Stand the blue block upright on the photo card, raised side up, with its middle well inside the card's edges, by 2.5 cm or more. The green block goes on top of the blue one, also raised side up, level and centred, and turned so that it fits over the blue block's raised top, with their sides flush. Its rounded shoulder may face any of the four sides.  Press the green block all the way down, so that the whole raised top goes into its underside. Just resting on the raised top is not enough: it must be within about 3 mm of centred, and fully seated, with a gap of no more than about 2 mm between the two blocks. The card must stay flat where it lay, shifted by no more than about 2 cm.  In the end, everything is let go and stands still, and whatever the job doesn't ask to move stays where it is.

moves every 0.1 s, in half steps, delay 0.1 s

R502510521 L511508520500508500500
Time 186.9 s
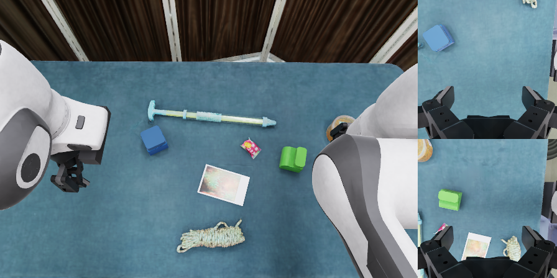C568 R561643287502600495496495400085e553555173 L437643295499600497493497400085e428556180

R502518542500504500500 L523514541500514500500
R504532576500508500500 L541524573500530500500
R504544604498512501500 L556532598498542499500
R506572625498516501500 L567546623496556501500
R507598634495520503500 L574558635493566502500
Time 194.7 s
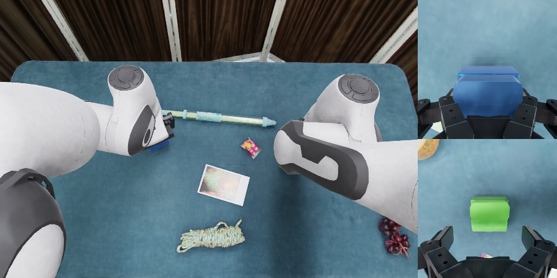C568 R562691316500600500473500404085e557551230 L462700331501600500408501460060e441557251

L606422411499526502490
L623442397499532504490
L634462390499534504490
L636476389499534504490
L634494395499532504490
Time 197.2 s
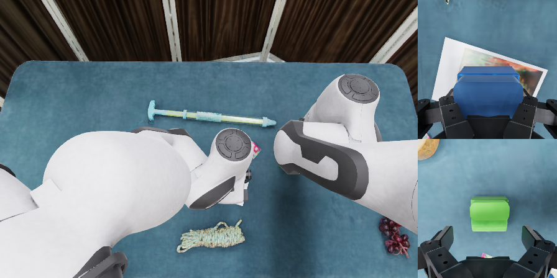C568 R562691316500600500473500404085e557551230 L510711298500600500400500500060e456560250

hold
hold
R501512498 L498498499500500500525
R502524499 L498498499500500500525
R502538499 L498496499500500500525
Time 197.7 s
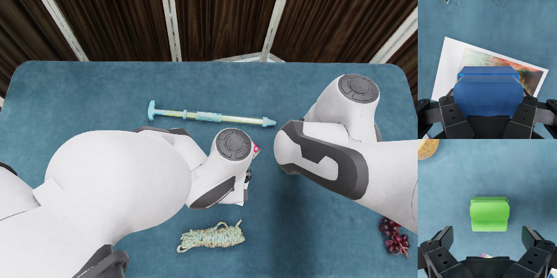C568 R562691316500600500473500404085e557551230 L510711298500600500400500500064e456560250

R502552501 L498496499500500500520
R502562501 L498486499500500500509
R501566504 L498476499
R501564504 L498462499
R501560504 L497448497
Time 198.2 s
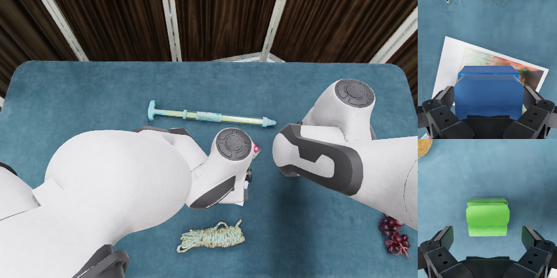C568 R562697316500600499473499404085e557552234 L510710299500600501400500500085e455559249

R500554506 L495420494
R502550507 L496398493
R502548507 L488374492498494499500
R502548509 L481358492497490497500
R500550506 L447356496497482497500
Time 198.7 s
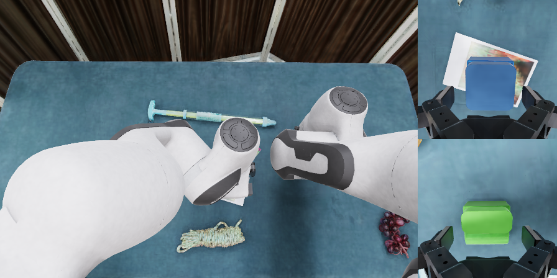C568 R562703315500600499473499404085e558555240 L510693301499600501400499495085e449554238

R500552506 L418358502499476498500
R501552504 L378386509499470498500
R501552504 L350412511499466498500
R501544504 L331442511497462495500
R500534506 L326462510497460495500
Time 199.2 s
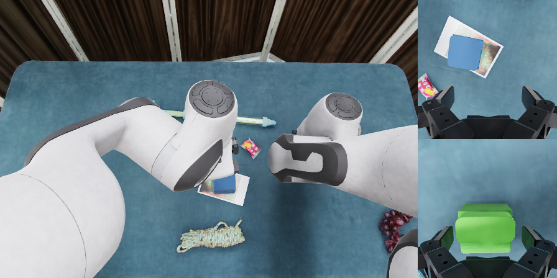C568 R562707315500600499473498404085e558556243 L491676307497600501403498476085e439549224

R500526508 L333470508498462493500
R502522509 L341470506498466493500
R501520511 L367464504498472493500
R501520511 L387458499497478495500
R500520506 L421456493499486496500
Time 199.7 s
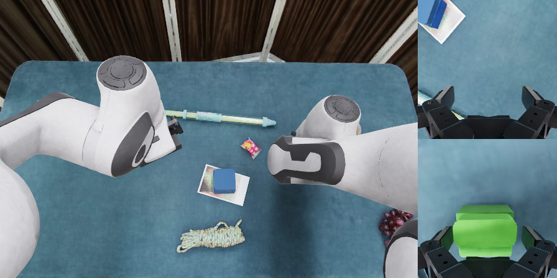C568 R562709315500600499473499404085e558557245 L461671314498600500412498452085e432548216

R501516504 L445458489499494496500
R501510504 L471468485
R503502505 L488478484
R503498505 L497486482
R501494502 L499490483
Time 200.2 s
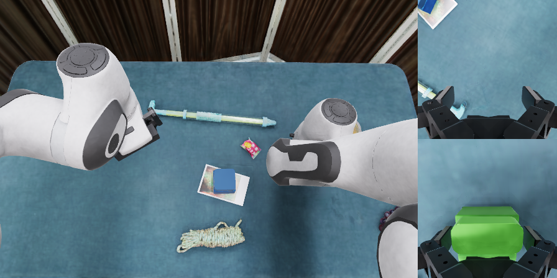C568 R562711316500600500474500404085e558558247 L454667315499600500415499448085e430548212

R500496500 L499490483
R499496498 L499490483
R499496496 L498490485
R499496496 L500492487
R499496496 L501496490
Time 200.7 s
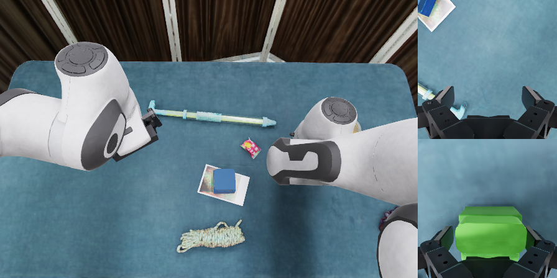C568 R562711316500600500474500404085e558559247 L454666314499600500413499450085e430548211

R499496496 L503502490
R499496496 L504504495
R499496496 L505504497
R499496496 L504502501
R499496496 L503502503
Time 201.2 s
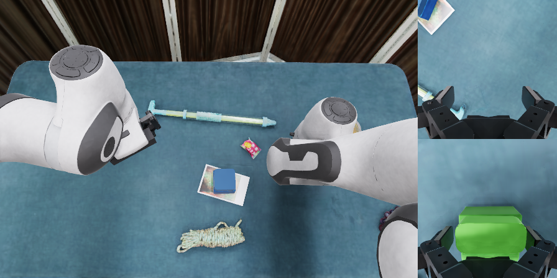C568 R562711316500600500473500404085e558558247 L454666312500600499413500450085e429548209

R499496496 L503500505
R499496496 L501500504
R499496496 L501500504
R499496496 L501500504
R499496496 L501500504
R499498496 L501500504
L501500504
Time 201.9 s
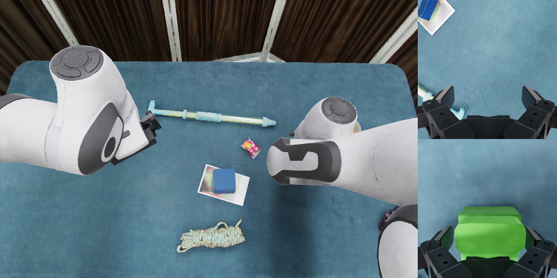C568 R562711316500600500473500404085e558558247 L454666312500600499413500450085e429548209

L501502504
L501502504
hold
hold
hold
R499500502500500500460
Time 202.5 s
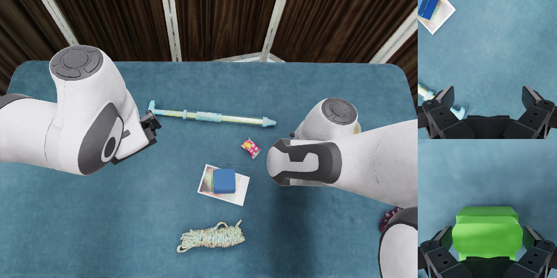C568 R562711315500600500473500404085e558558247 L454665312500600500413500450085e429548209

R499500502500500500460
R499500502500500500460
R499500502500500500460
R499500502500500500460
R499502502500500500460
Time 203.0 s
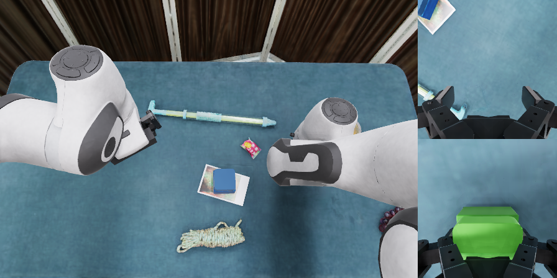C568 R562711315500600500473500404060e558558247 L454665312500600500413500450085e429548209

R499502502500500500460
hold
hold
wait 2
R499490502
R499478502
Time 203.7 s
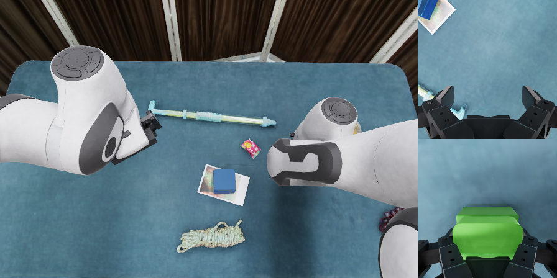C568 R562711316500600500473500404060e558558246 L454666312500600500413500450085e430548210

R499464502
R501452502
R500428500
R500412500
R476398491502496501490
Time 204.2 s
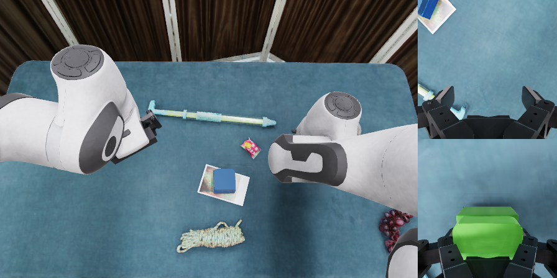C568 R562703316501600499474499404060e557555240 L454666313500600500413500450085e430548210

R453394482502492501490
R412406465502486501490
R382422449501482502490
R355446439501480502490
R344464434501478502490
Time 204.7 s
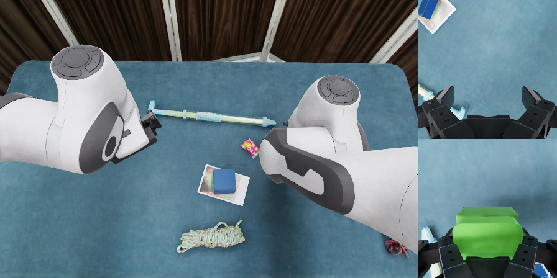C568 R545687311502600500484500401060e553550224 L454666313500600500413500450085e430548210

R343480433501478504490
R344492436499480504490
R361504443499482504490
R373514449499486504490
R403530462498490506490
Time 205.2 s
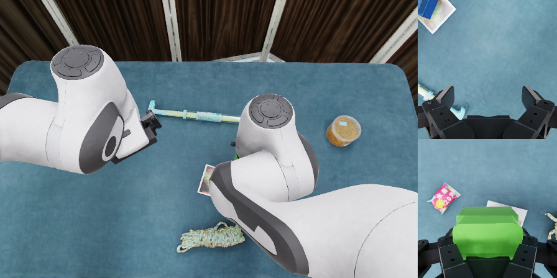C568 R517686300503600500498500400060e549549217 L454666313500600500413500450085e430548210

R427546473500494506490
R457554489500498506490
R475562499500500508490
R488550505498500506490
R491536508
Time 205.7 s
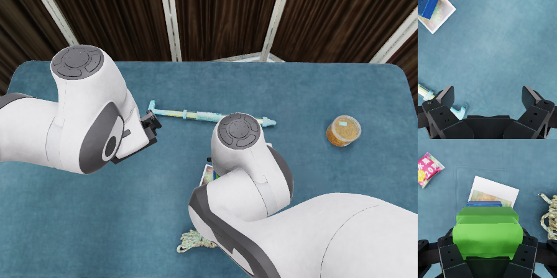C568 R511691297502600500500500400060e547549219 L454666313500600500413500450085e430548210

R493524510
R493514515
R493512515
R496512513
R497510510
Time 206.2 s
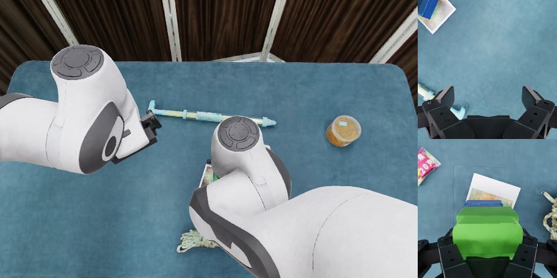C568 R510693297501600500500500400060e546550223 L454666313500600500413500450085e430548210

R498508508
R498504506
hold
hold
R500496500
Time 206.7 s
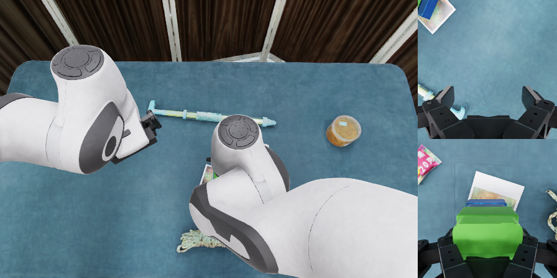C568 R510695298500600500500500400060e546550225 L454666312500600500413500450085e430548210

R502496499
R502496499
R503496497
R503496497
R503496497
R503496497
R503496497
R503496497
R503496497
R503496497
R503496497
R503496497
R503496497
R502498501
R501504502500502500490
R501512502
R499516502
R499522502
R498528501
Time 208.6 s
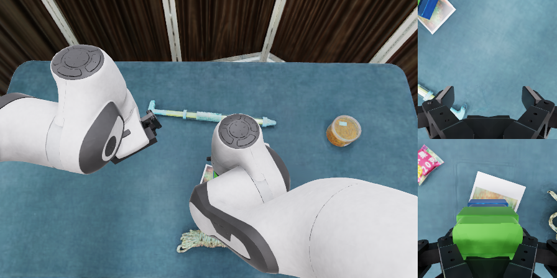C568 R510694298500600500501500400060e546550225 L454666312500600500413500450085e430548210

R498534501
R495538503
R494544505
R492550506
R492554506
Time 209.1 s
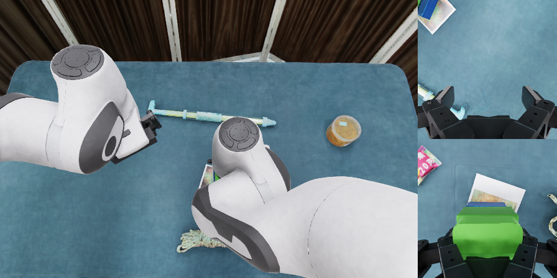C568 R511697298501600500502500400060e546551227 L454666312500600500413500450085e430548210

R492558506499506502490
R491560502498506501490
R492564500497506503490
R492568500495504503490
R492572500495504503490
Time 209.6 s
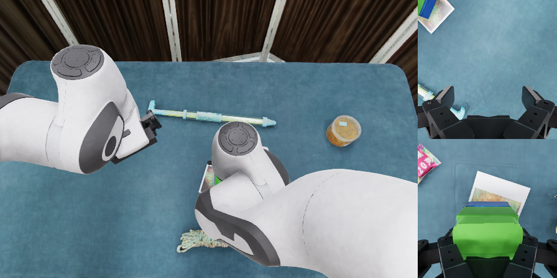C568 R511701299501600502501502400060e546552230 L454666312500600500413500450085e430548210

R490574499495504503490
R490576499495506503490
R490580499495506503490
R490584499495506503490
R490584497494506505490
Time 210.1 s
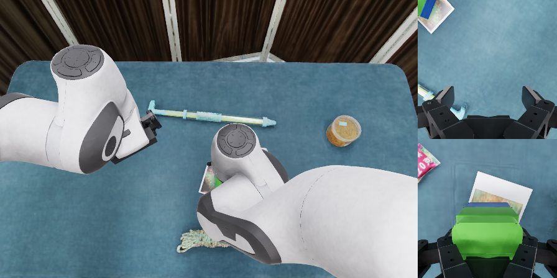C568 R511701299502600503501503400060e545552232 L454666312500600500413500450085e430548210

R490580497494506505490
R490578497494506506490
R490574497492506506490
R500500500500500500490
hold
R501498498
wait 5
R501500498500500500525
R501500498500500500525
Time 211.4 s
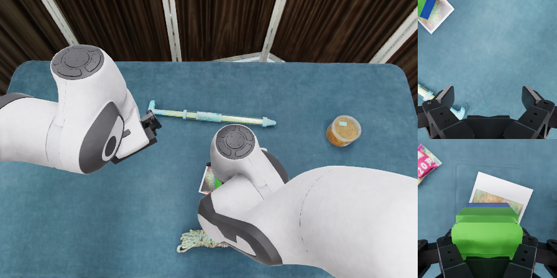C568 R511701299503600503502503400060e545552231 L454666312500600500413500450085e430548210

R501500498500500500525
R501500498500500500520
R500500500500500500506
hold
hold
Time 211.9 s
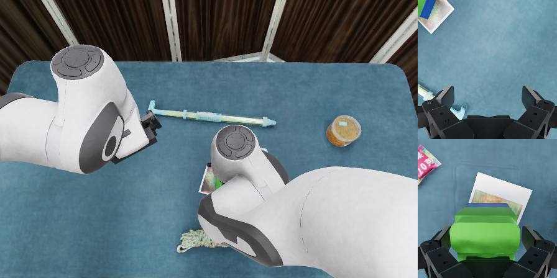C568 R511701299503600503502503400085e546552230 L454666312500600500413500450085e430548210

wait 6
R498500499
R498488499
R498478499
R498466499
R498456499
R496436499
R494420498
R492406498
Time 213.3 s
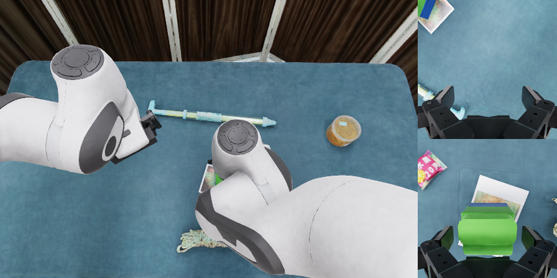C568 R512694299503600503502503400085e547550223 L454666312500600500413500450085e430548210

R492398498
R490410499
R486426498
R484456497
R484478497
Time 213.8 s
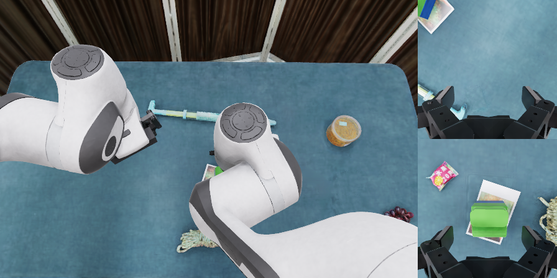C568 R513678299504600504502504400085e549548210 L454666312500600500413500450085e430548210

R484494497
R484500497
R484502497
R484502499
R485502500
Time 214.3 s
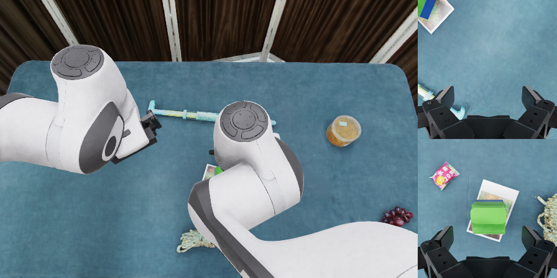C568 R512677299503600504502504400085e550548207 L454666312500600500413500450085e430548210

R489502501
R494502505
R496502505
R499502504
R499504504
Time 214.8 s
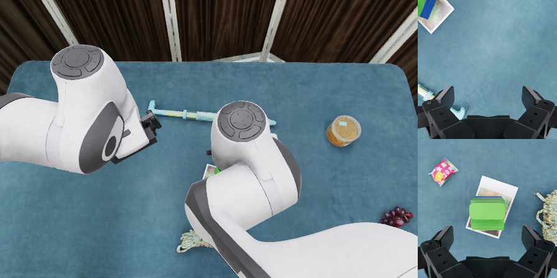C568 R511677299503600504502504400085e550548208 L454666312500600500413500450085e430548210

R499506502
R499506502
R499504502
hold
hold
hold
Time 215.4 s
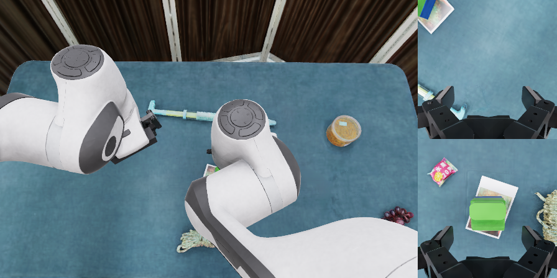C568 R511677299503600503502503400085e549548209 L454666312500600500413500450085e430548210

hold
hold
hold
hold
hold
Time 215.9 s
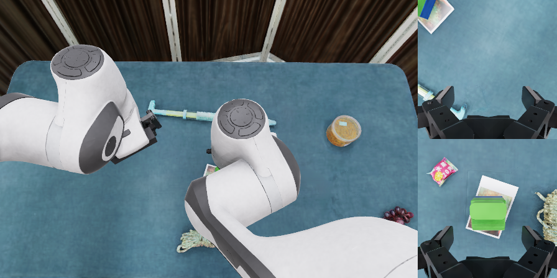C568 R511677299503600503502503400085e549548209 L454666312500600500413500450085e430548210

hold
hold
hold
hold
hold
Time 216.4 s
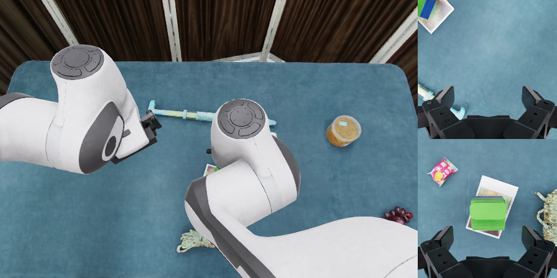C568 R511677299503600503502503400085e549548209 L454666312500600500413500450085e430548210

hold
hold
hold
hold
hold
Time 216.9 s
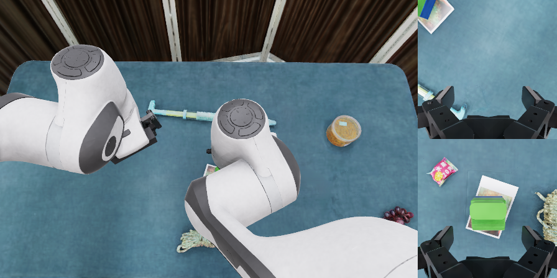C568 R511677299503600503502503400085e549548209 L454666312500600500413500450085e430548210

done
